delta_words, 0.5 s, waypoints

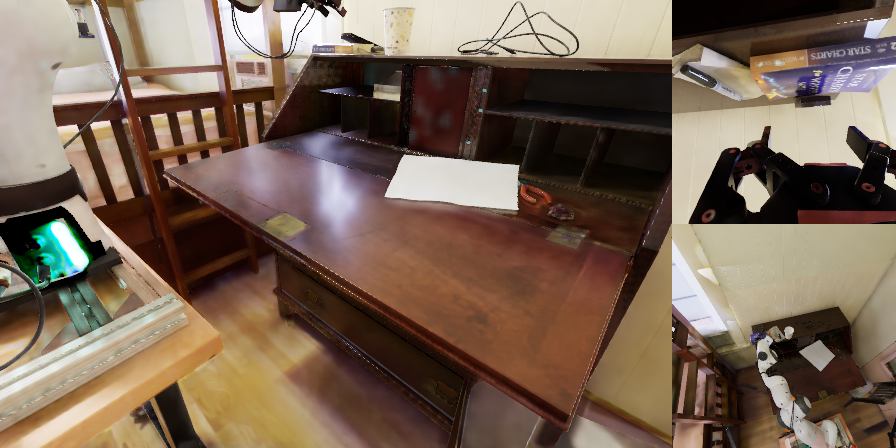R 2 -83 1227, 66 56 51, -59 -4 81, 88. Camera 281, 0 48 88, 100 1 0

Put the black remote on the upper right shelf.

R left 4 up 14 away 31 tipaway 2 ccw 1 tipright 6
